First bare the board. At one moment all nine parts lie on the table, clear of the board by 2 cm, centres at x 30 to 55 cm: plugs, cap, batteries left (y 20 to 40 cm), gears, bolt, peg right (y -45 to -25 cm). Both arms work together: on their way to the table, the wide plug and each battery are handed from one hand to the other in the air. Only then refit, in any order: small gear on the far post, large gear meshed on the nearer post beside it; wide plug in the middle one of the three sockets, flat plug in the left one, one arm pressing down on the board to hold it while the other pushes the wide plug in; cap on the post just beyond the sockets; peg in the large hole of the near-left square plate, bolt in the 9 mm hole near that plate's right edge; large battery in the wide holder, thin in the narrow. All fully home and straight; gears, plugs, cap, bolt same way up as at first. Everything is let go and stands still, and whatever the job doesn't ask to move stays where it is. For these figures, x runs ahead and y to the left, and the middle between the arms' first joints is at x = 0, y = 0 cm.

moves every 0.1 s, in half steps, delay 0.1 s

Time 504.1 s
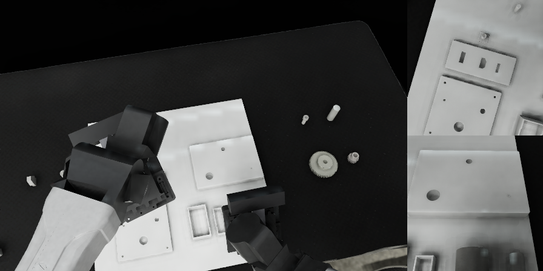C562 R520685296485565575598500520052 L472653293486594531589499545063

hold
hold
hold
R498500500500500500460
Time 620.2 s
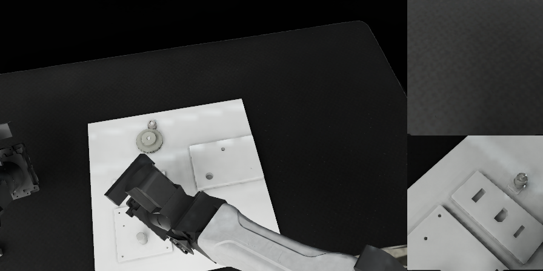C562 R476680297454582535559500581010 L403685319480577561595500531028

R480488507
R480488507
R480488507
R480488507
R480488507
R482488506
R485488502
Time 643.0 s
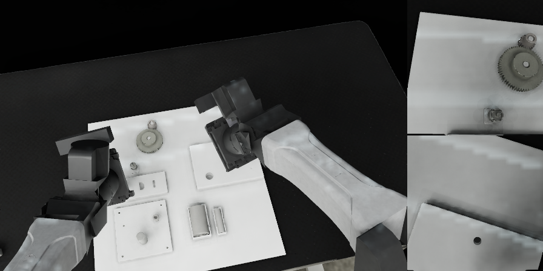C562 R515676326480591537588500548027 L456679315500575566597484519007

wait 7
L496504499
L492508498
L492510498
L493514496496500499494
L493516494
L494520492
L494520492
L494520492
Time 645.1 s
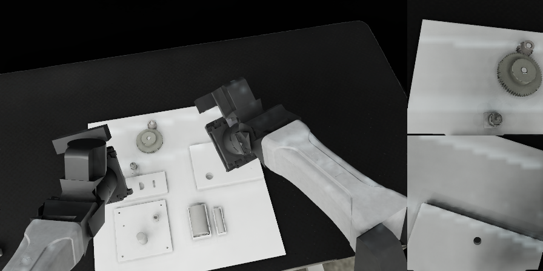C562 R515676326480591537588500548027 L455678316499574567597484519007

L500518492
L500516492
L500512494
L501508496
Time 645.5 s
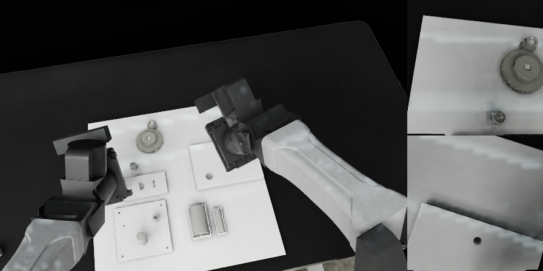C562 R515676326480591537588500548027 L455679315499575566597484519007

L500504498
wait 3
L500502498
L500506498
L500506498
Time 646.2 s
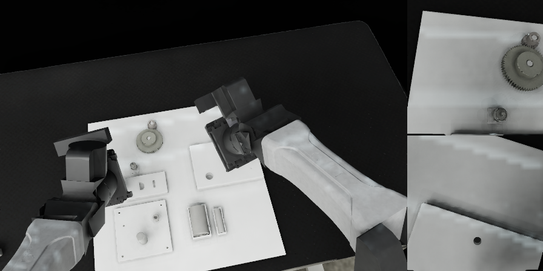C562 R515676326480591537588500548027 L455680314499576565597484519007

L500506502498500500494
L501506502
L501504504
L500498506
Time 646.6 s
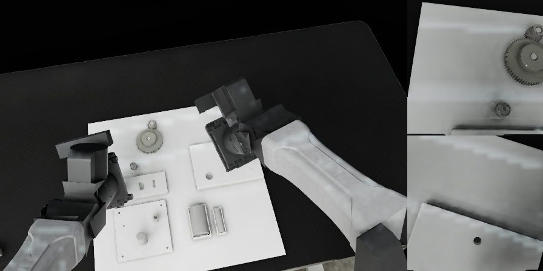C562 R515676326480591537588500548027 L455682313500578563597485519007

L500496506
L499498506
L499496506
L499496506
L499496506
L499496506
L499496506
L499496504
L499496504
L499496504
L499496504
L499496504
L499496504
L499496504
L500496502
L499496504
hold
L501498502
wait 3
L501498502
hold
hold
L500500502
L500504500498500500494
L498506500
L496504501
L493502502
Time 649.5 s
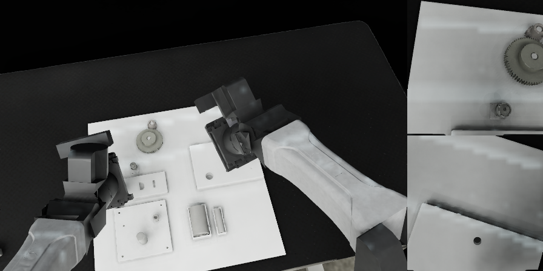C562 R515676326480591537588500548027 L455683314500578563597484519007

L491502504498498500494
L490502506
L489502510500496502494
L489502512
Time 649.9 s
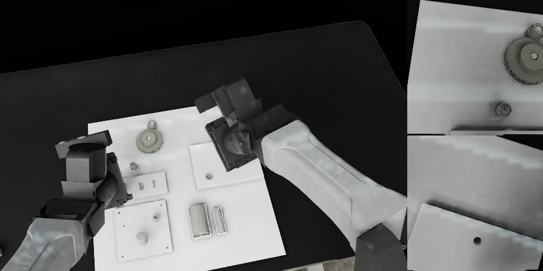C562 R515676326480591537588500548027 L455683314501578563597483519007

L489504512
L490506514
L490506516
L490506516499496504494
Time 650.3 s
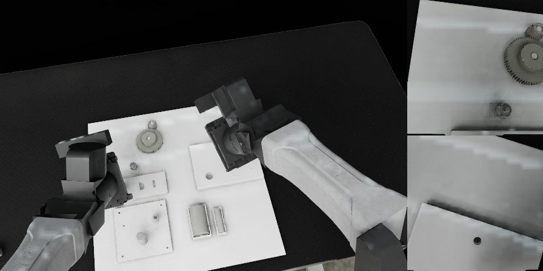C562 R515676326480591537588500548027 L455683314501578562597483519007

L489508518
L489508518
L490508516
L490508516
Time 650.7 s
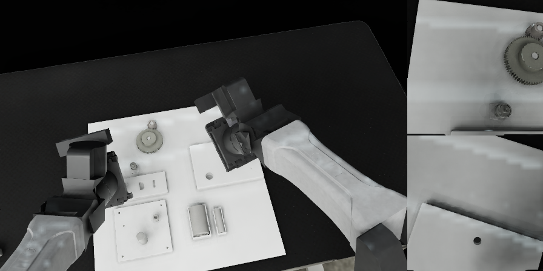C562 R515676326480591537588500548027 L455683314501579562597483519007

L490508516
L490508516
L490508516
L490508516
L490506516
L490508516
L490508516
L487504517
L487502519
L487502519
L486502521503496503494
L486502521503494503494
L486502523503496503494
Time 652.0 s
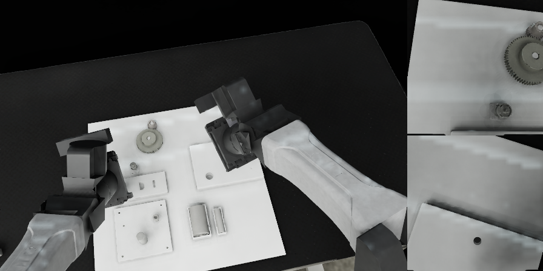C562 R515676326480591537588500548027 L455683314501579561597483519007

L486502523503496503494
L487502526503496503494
L487502526503494503494
L488502524503494503494
L486502523505494503494
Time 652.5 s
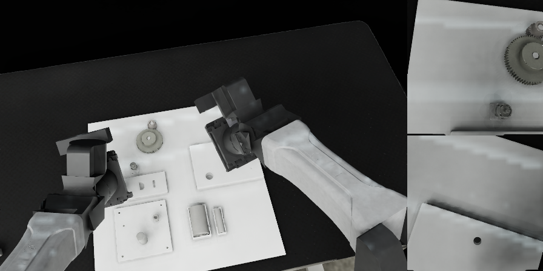C562 R515676326480591537588500548027 L455683314502580561597483519007

L488502524505494503494
L486504523505494503494
L488502524505494503494
L486504523503494503494
L486504523505494503494
L488502524505494503494
L486502523505494503494
L495486513506498501494
L501470502506500500494
L501458504511500499494
L500444508515500500494
L500446508515500500494
L500446508515500500494
L500446508515500500494
L500446508515500500494
L500446508515500500494
L500448508513500499494
L500462506511500499494
L500506494
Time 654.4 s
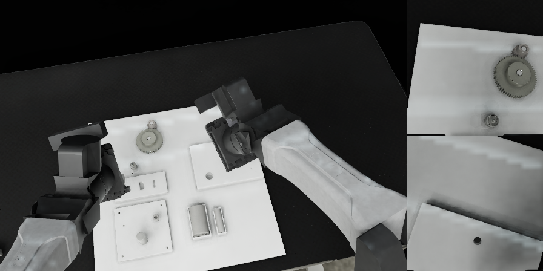C562 R515676326480591537588500548027 L455674316502573568597481517007

L499532489489500501494
L499534489489500501494
L499532489489500501494
L500528492492500500494
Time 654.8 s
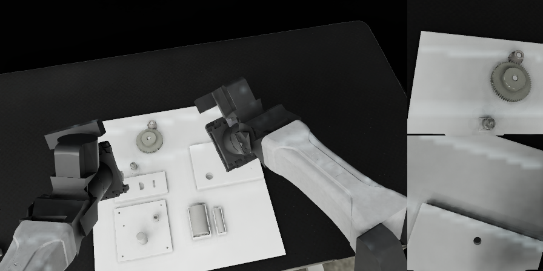C562 R515676326480591537588500548027 L455673316502573568597481517007

L500520494494500500494
L499510496
L500506498
hold
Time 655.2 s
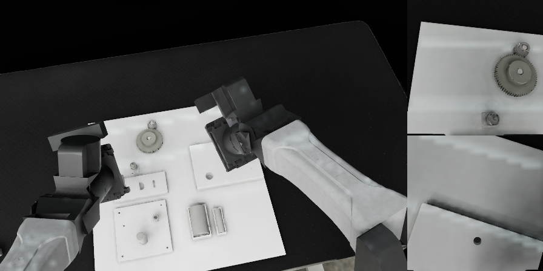C562 R515676326480591537588500548027 L455675316502575566597482518007

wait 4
L502504499
L504506499502500500494
L505512497503500503494
L503518495
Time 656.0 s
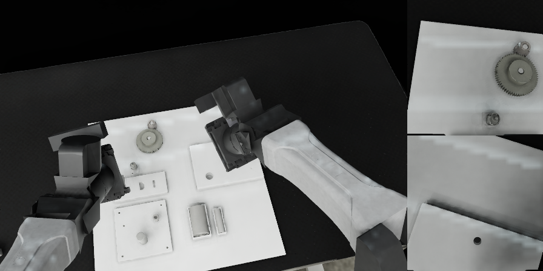C562 R515676326480591537588500548027 L455676316502575566597481518007

L501524488501498504494
L501522490
L502520490
L504516491501498504494
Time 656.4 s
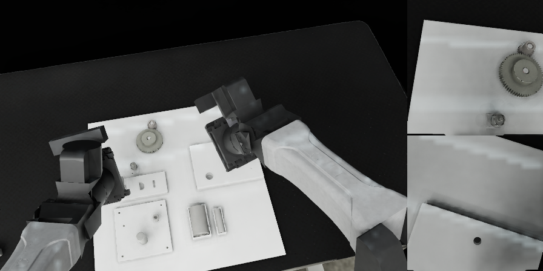C562 R515676326480591537588500548027 L454678316501574568597482519007

L504514491
L506512491
L508508494
L509504496
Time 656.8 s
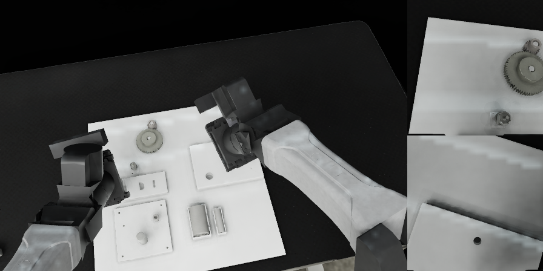C562 R515676326480591537588500548027 L453679315499574568597484520007

L510506494
L512506495
L509504496
L505502497
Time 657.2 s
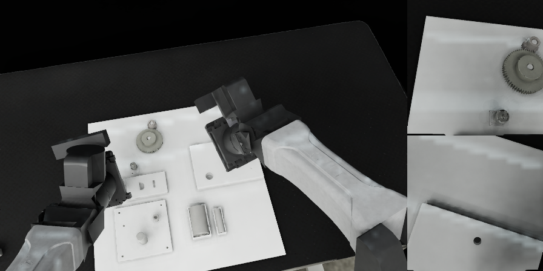C562 R515676326480591537588500548027 L454680315499574568597484519007

hold
hold
hold
hold
